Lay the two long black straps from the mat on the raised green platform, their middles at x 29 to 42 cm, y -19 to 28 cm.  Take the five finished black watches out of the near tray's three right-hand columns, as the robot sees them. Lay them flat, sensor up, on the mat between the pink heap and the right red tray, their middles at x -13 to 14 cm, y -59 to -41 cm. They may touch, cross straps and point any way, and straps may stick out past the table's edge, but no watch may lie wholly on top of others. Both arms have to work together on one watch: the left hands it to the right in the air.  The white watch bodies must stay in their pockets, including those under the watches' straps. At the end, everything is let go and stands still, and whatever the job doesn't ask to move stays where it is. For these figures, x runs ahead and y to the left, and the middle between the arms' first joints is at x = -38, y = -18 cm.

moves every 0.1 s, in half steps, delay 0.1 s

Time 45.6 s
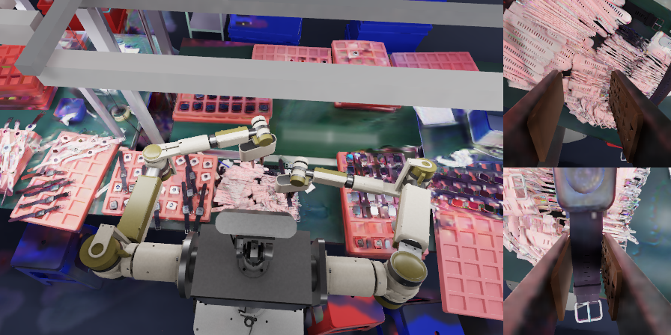C561 R549810381497600499599503512020 L508783409500600500593500536033

R657584450496530494500
R627562452498522494500
R578536467498514496500
R531516484
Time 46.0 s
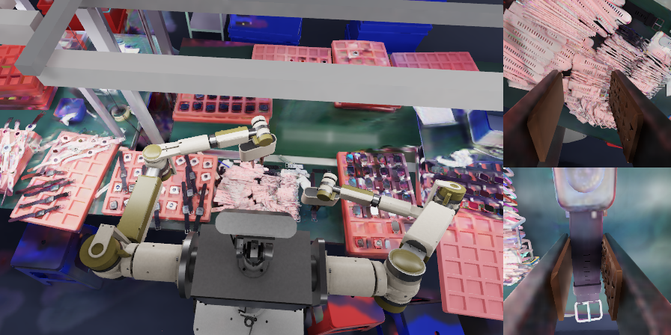C561 R579826371500600497600499491020 L508783409500600500593500536033

R506504496
hold
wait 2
L494504502
L472516508500502500500
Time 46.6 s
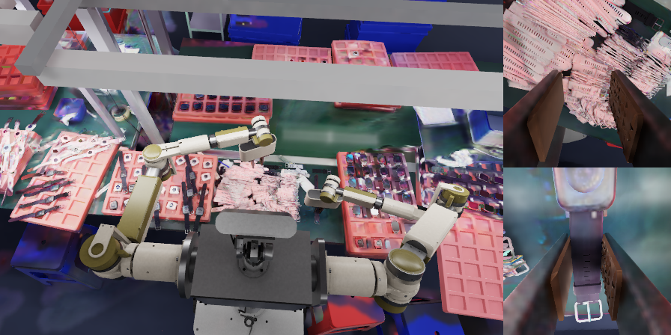C561 R580827371500600496600499490020 L507784409500600500593500536033

L443532512500504498500
L413546513500506496500
L388558507500508496500
L372566496500508496500
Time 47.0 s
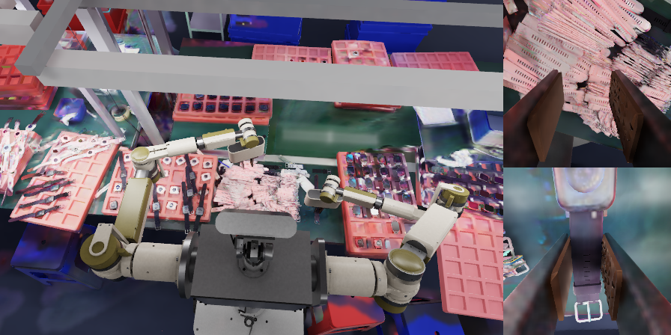C561 R580827371500600496600499490020 L491792410503600500595498531033

L357572483500508496500
L350570467500508496500
L349564451500510496500
L354556437502510498500
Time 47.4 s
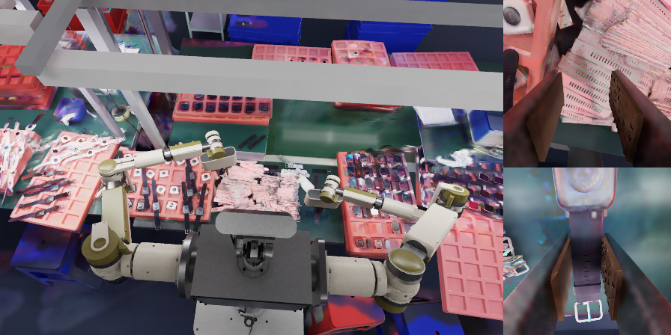C561 R580827371500600496600499490020 L461807404506600500597494523033

L365546426502510498500
L381536421500510498500
L403524426500508498500
L424516435500506498500
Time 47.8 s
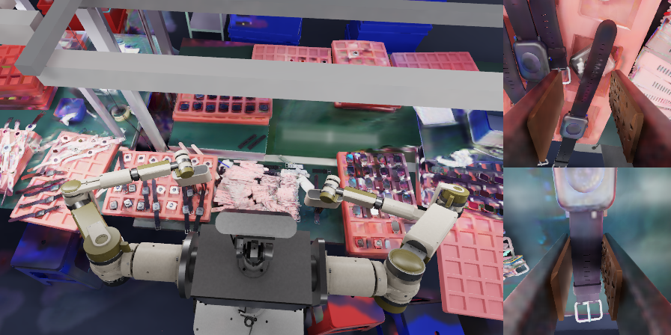C561 R580827371500600496600499490020 L439814390508600500598492516033

L443510447500506500500
L466504468
L487500489
hold
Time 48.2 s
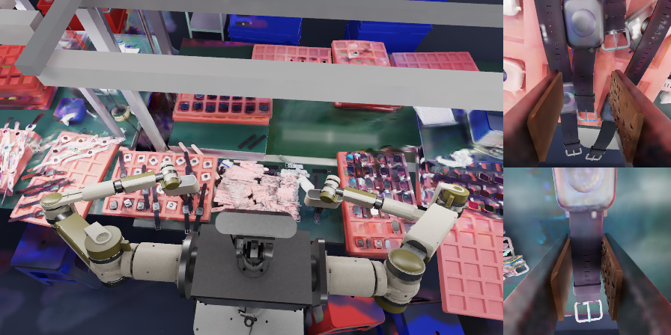C561 R580827371500600496600499490020 L429815381508600500599492513033

hold
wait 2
R500508502 L500510498
R500516502 L500518494
R500520500 L502522492
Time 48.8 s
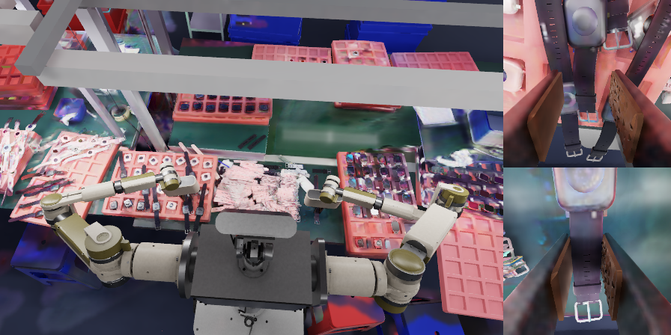C561 R580828371500600497599499490020 L429817380509600500599491512033

R500520500 L502522494502502500500
R500520500 L500522496
R500520498 L500522496
R500520498 L500522498
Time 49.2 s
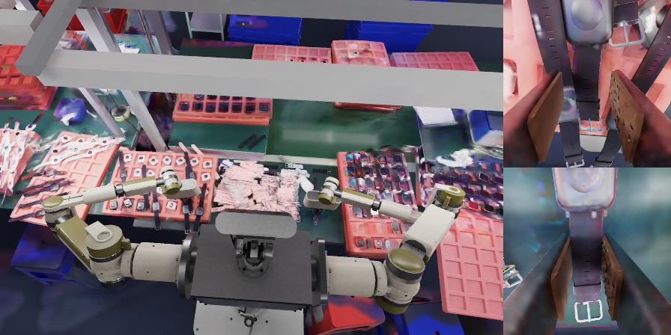C561 R580832371500600497599499490020 L429821379509600501599491512033

R500520498 L500522498
R500516500 L500516498
R500510500 L500510500
R500504500502498500514 L500504500500500500495
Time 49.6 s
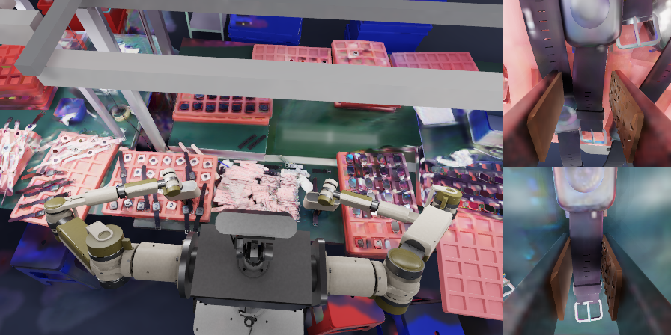C561 R580835371500600497599499490020 L429825379508600501599491512033

R500502500502498500508 L500502500500500500495
L500500502500502500490
L500494498500502500490
L500498500500500500490
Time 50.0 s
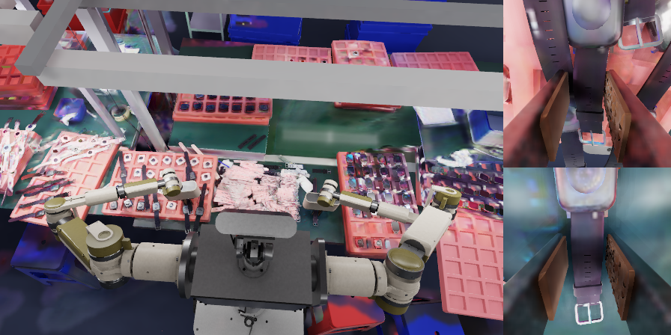C561 R580836371500600497600499491028 L429825379508600501599492511022

L500500500500500500490
L500500500500500500490
L500500500500500500495
L500500500500500500495
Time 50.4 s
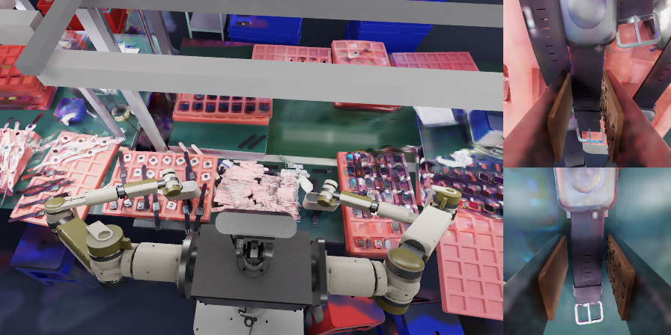C561 R580836371500600497600499491028 L429824379508600501599492511020

R500488500 L500492496496500498495
R500476500 L502484494490500499505
R498478500 L502488492492500498500
R500482500 L503492490
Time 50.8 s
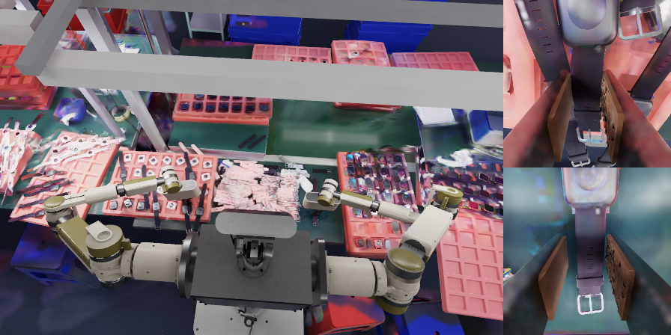C561 R579833371500600497600500492028 L429822378509599496599491512020

R500484500 L503494486
R500488502 L501496488
R500482502 L501492488496500500500
R500474500 L503486486
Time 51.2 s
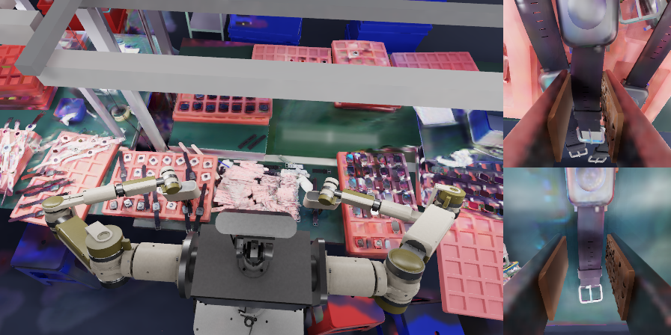C561 R579829371500600497600500492028 L430821375510599494599491512020

R500472502500502500510 L503478492
R500472502500502500510 L502474498
R500484502 L500482502
R502496502 L500494502
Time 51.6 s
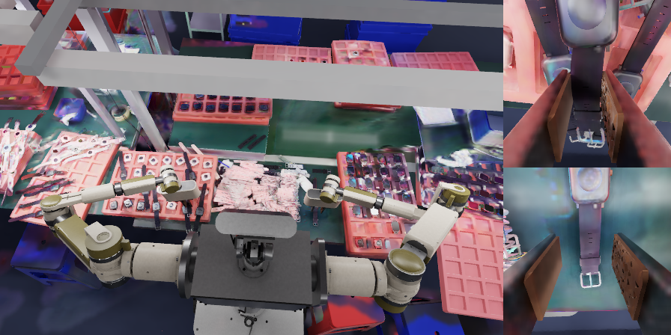C561 R579824371500600497600500491038 L430817374510599494599491512020

hold
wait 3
R491496511
R468490536502506500500
R438476568504514500500
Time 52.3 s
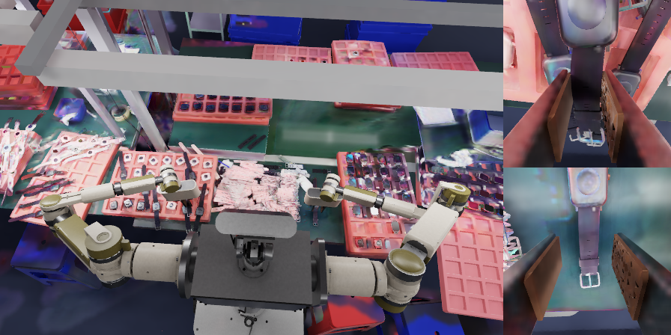C561 R578824373500600497599499489038 L430817374510599494599491512020

R408460594504520500500
R380442606504522500500
R360424605506522500500
R348408594506522500500
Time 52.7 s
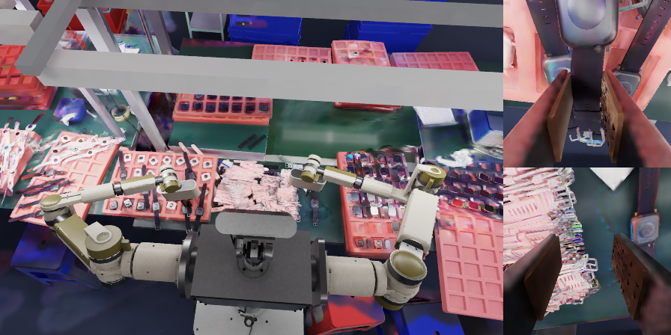C561 R555813395501600500596499471038 L430817374510599494599491512020

R344400576506522500500
R351402555506522500500
R370412534506518500500
R401430516504512498500
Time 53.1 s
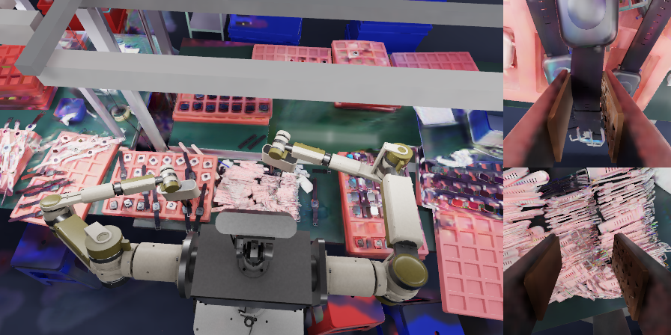C561 R525793407502600503589500455038 L430817374510599494599491512020

R442460506502506498500
R474484502
R496496500
hold
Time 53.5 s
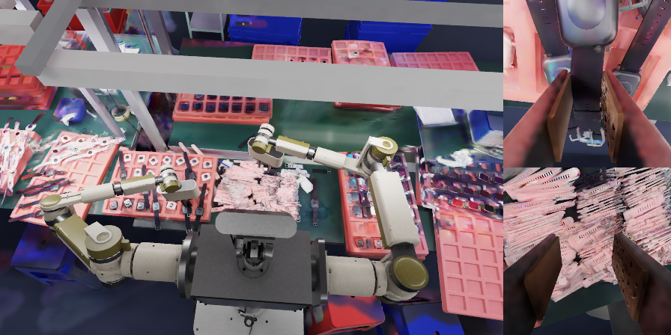C561 R517788408503600504588500453038 L430817374510599494599491512020

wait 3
L506500502498502500500
L525498510498506500500
L551494521502514500500
L580488529502520502500
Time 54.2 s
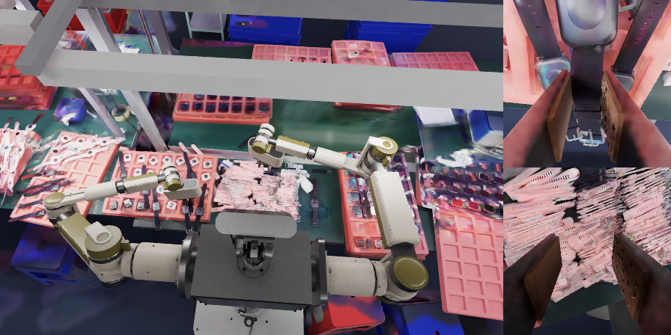C561 R517788408503600504588500453038 L435816376509599493599491507020

L602480532502526504500
L620474531504530504500
L630468524504532504500
L641460513506536506500
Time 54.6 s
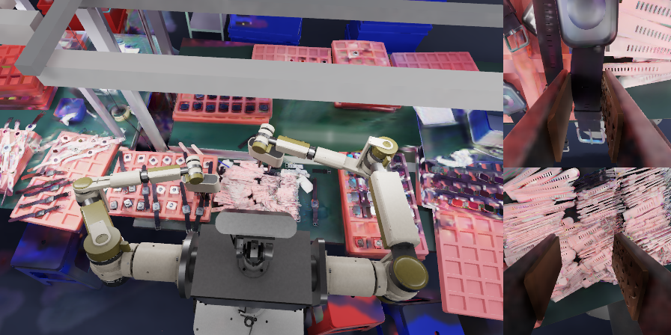C561 R517788408503600504588500453038 L458811382504600494599495486020

L642454503506536506500
L640450493506534506500
L629450486506532508500
L613454477506528508500
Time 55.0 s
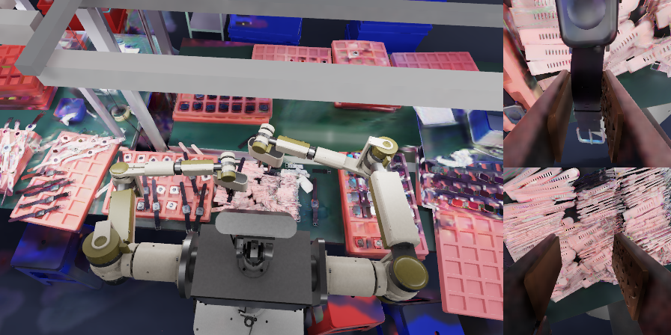C561 R517788408503600504588500453038 L483803382498600498594501465020

L591462476506522506500
L569470478504518506500
L539482486502512504500
L516492495
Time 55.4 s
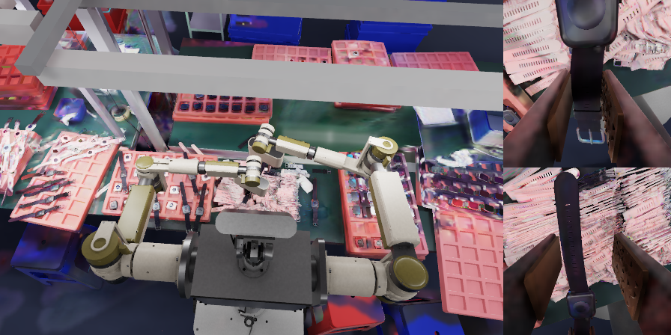C561 R517788408503600504588500453038 L501795377494600502587507450020

hold
hold
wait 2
L500490500
L500480500500502500500
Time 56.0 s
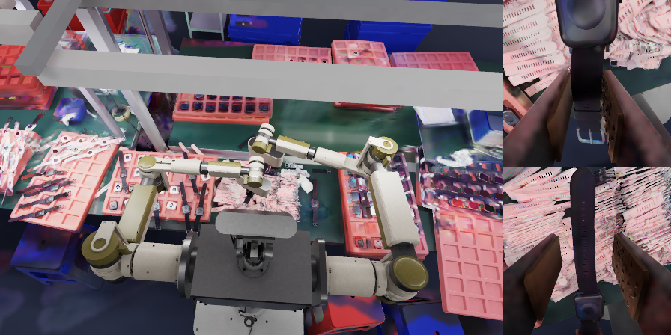C561 R517788408503600504588500453038 L501795377494600502586507450020

L500478502500504500500
L500478502
L500476502
L500476502
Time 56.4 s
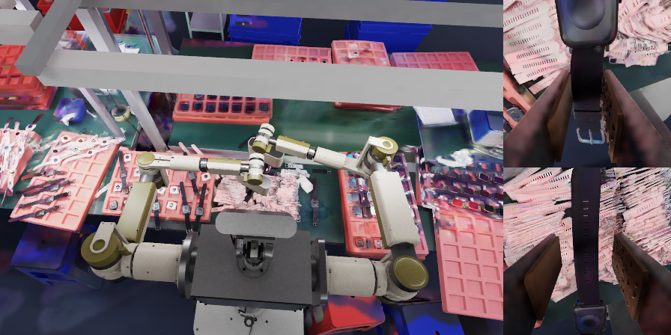C561 R517788408503600504588500453038 L501789378494600502585507448020

L500486502
L498496502
hold
hold
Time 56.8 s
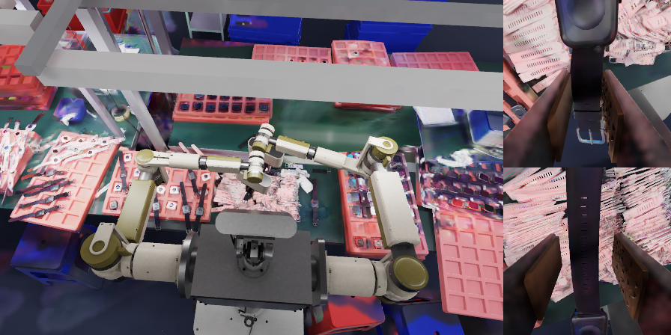C561 R517788408503600504588500453038 L501787378494600503585507448020

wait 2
R500500500500500500495
R500500500500500500495
R500500500500500500490
R498500500500500500490
R500500500500500500490
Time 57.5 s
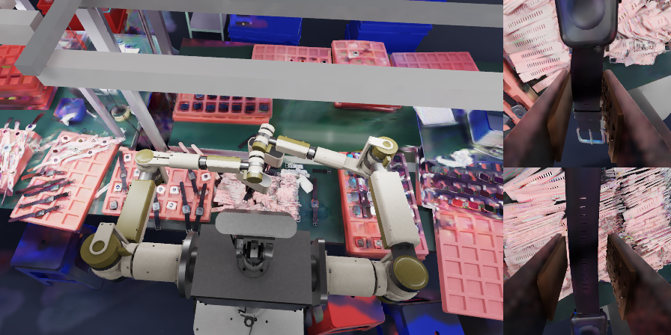C561 R517788408503600504588500453026 L501787378494600503585507448020

R500500500500500500490
R500500500500500500490
R500500500500500500490
R500500500500500500495
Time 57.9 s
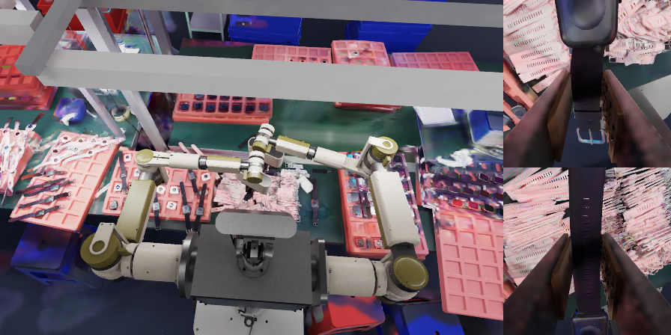C561 R517788408503600504588500453019 L501787378494600503585507448020

R500500500500500500495
R500500500500500500495
R500500500500500500505
hold
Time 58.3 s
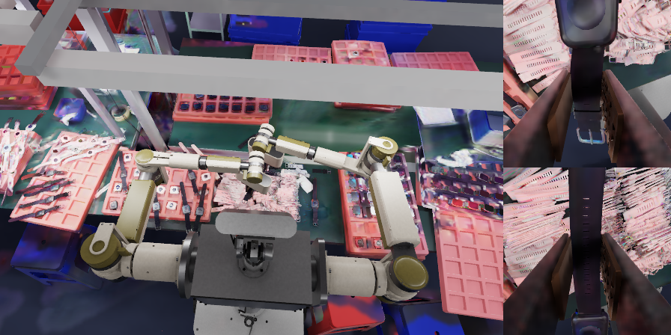C561 R517788408503600504588500453019 L501787378494600503585507448020

hold
L500500500500502500514
L500500500500502500514
L500500500500502500505
hold
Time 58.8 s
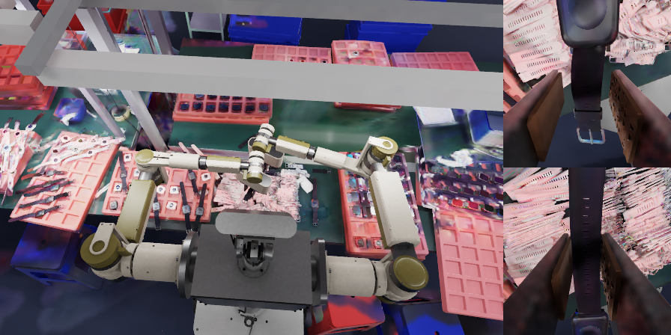C561 R517788408503600504588500453019 L501787378494600503585507448033

hold
hold
L500488500
L500478500
L500474500
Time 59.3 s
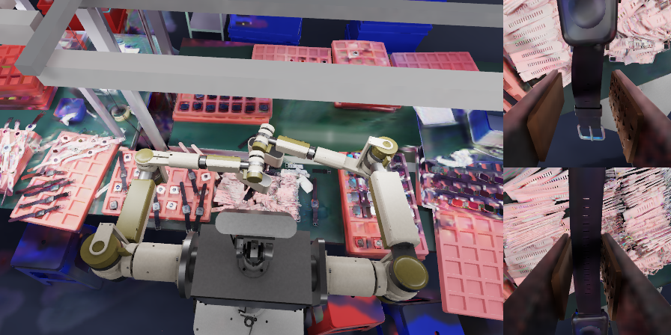C561 R517788408503600504588500453019 L501785378494600502585507448033

L500472500
L502484502
L500494502
hold
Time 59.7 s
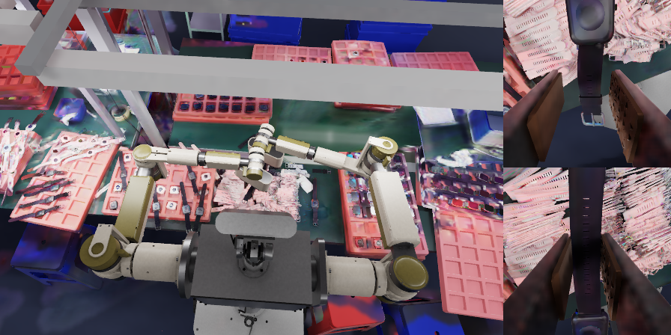C561 R517788408503600504588500453019 L501782378494600503585507448033

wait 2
R508506503
R535522514500494502500
R572542526498488504500
R608564529496486504500
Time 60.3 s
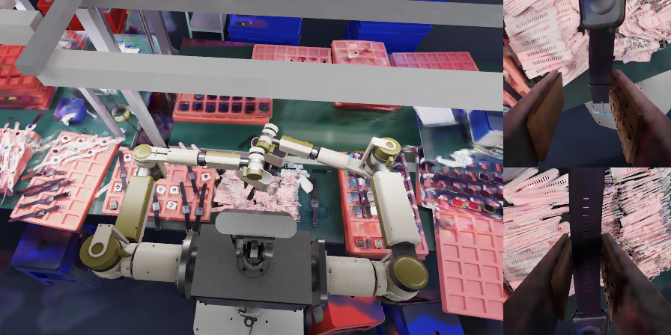C561 R524792411501600504591501458019 L501782378494600503585507448033

R638580527496482504500
R659590518496480502500
R677596507496480500500
R680594493496478500500
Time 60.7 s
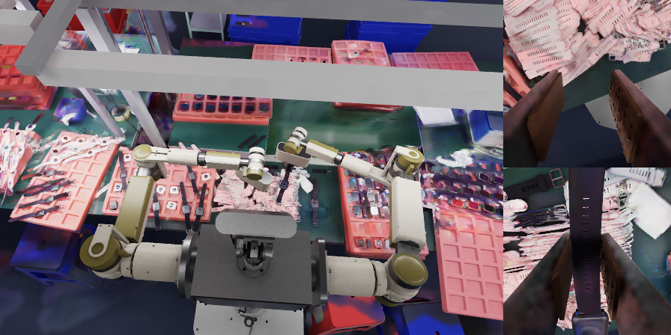C561 R556810415498600502596502473019 L501782378494600503585507448033

R681590479498478498500
R668580468498480496500
R646564463498484496500
R610548467498488498500
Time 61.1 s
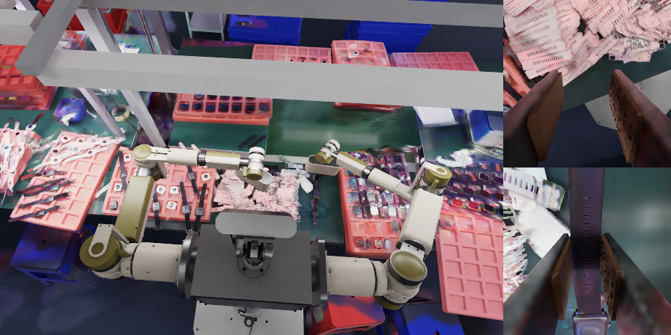C561 R590826410499600501599501490019 L501782378494600503585507448033

R567528478498494498500
R529510490
R504502498
hold
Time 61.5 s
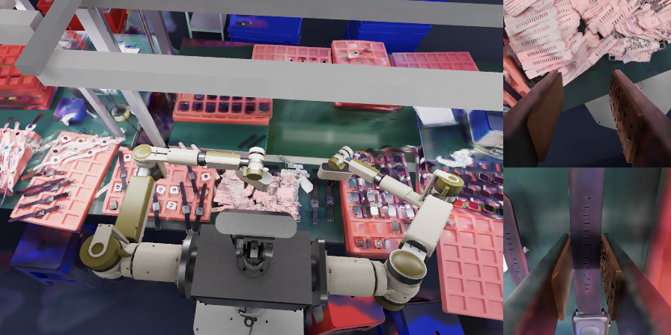C561 R599830407500600500600500492019 L501782378494600503585507448033

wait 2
L491508519500494498500
L460528571496474492500
L410554636491452489500
L347578682491436487500
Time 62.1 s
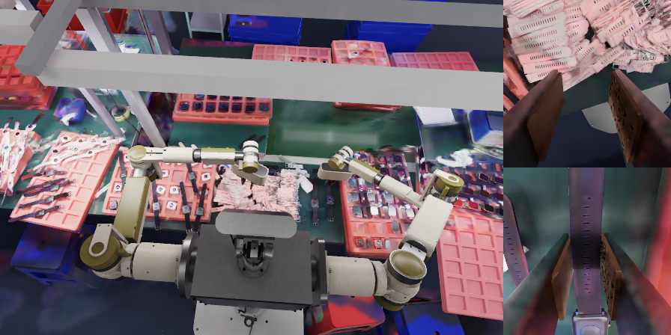C561 R599830407500600500600500492019 L492787393499600499593501464033

L286596696495426486500
L241600678500426492500
L332558597500456498500
L334550568500462500500
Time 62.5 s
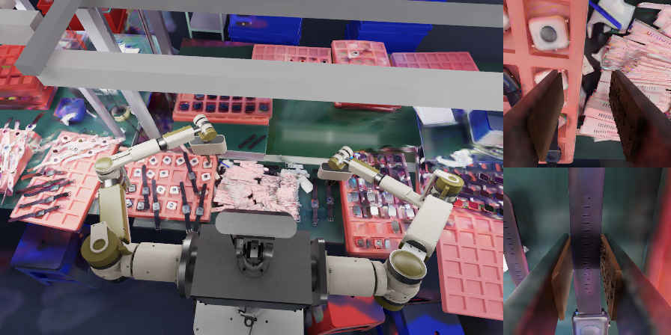C561 R599830407500600500600500492019 L453804425506600498600494507033

L302560572502456498500
L333544548502466502500
L429518514502488502500
L488504501
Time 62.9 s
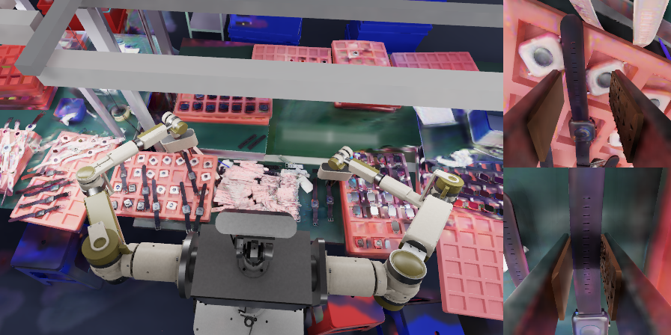C561 R599830407500600500600500492019 L421813436506600502595493531033

hold
hold
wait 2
R500506500 L498508498500498500500
R500512500 L496518496498494500500
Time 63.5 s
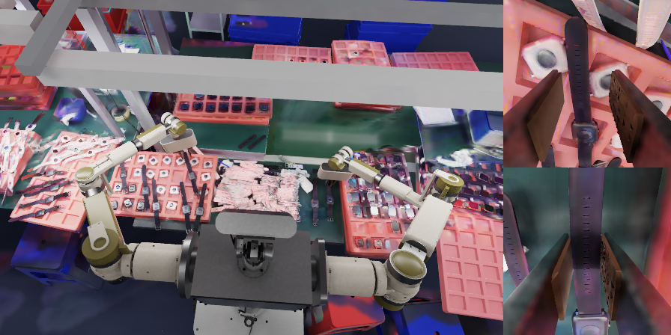C561 R599830407500600500600500492019 L421814436507600502595493531033

R500514498 L496522494
R500514498 L496522494500496500500
R500512500 L498522496
R500512500 L498522496500496500500
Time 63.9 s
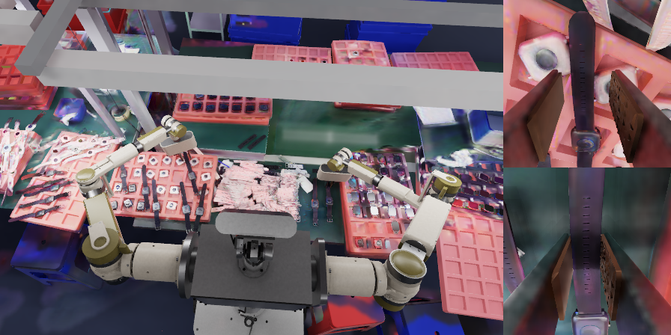C561 R599833407500600500600500492019 L421818435507600502594493534033

R500514500 L498522498
R500514500 L500522500
R500508500 L500512500
R500506500 L500506498
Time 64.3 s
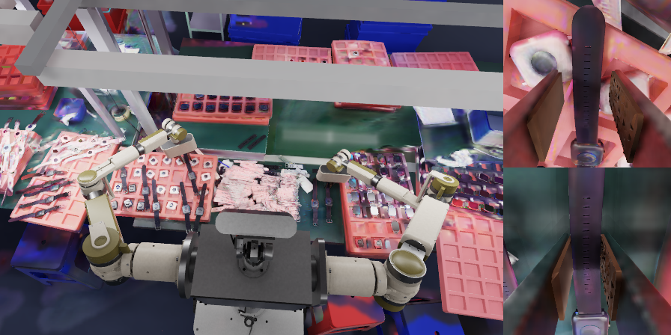C561 R599835407500600500600500492019 L420822435507600502593493536033

R500506500 L500506500
R500504498502500500514 L500506500500500500495
R500500500502500500508 L500502500500500500495
L502500500500502500490
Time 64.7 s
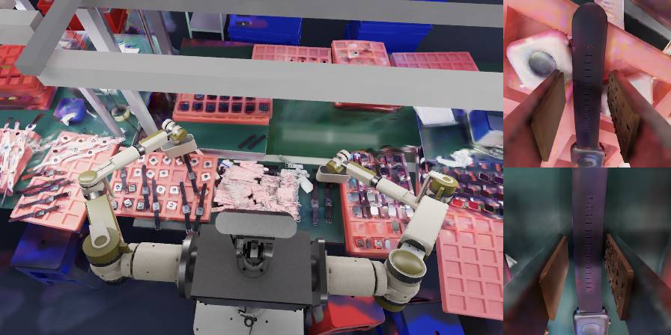C561 R598836407500600500600500493029 L420823435507600502593493536029

L500500500500502500490
L500500500500500500490
L500500500500500500490
L500500500500500500490
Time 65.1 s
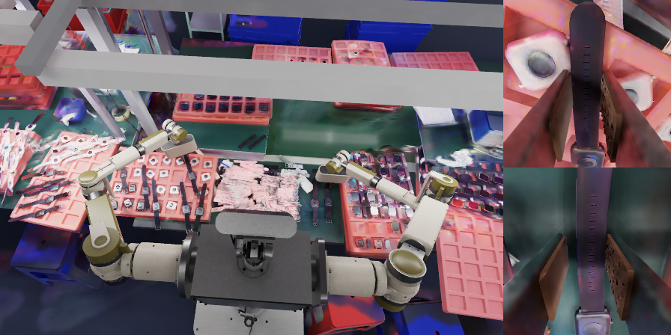C561 R598836407500600500600500493027 L420823435507600502593493535019

L500500500500500500495
L500500500500500500495
R500492500 L500488500500500500495
R500484500 L500478500500500500505
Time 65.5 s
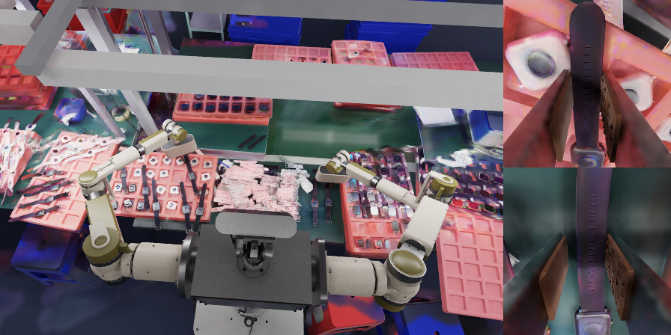C561 R598836407500600500600500493027 L420822435506600502594493535019

R500482500 L500472502
R500482500 L500472500
R500480500500500500511 L500472500
R500480502500500500511 L500472502
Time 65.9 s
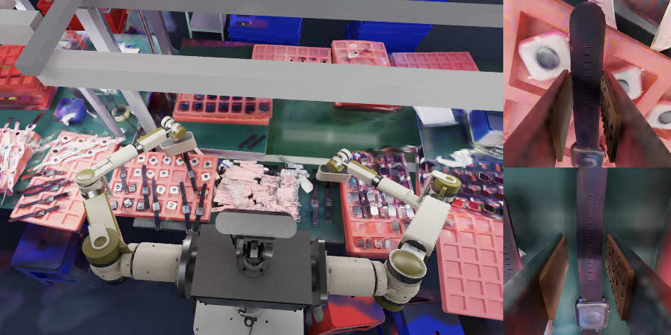C561 R598832407500600500600500493035 L420817435506600502594493535019

R500488502 L500484502
L500496500
hold
hold
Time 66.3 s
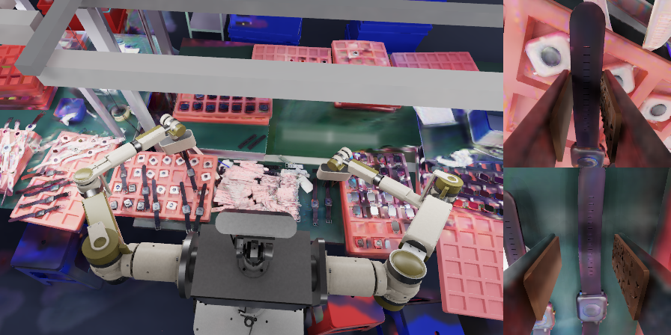C561 R598830407500600500600500493038 L420814435507600502594493535019

hold
R456484497500494502500
R343442484502480506500
R229390453506464508500
R315422463504474504500
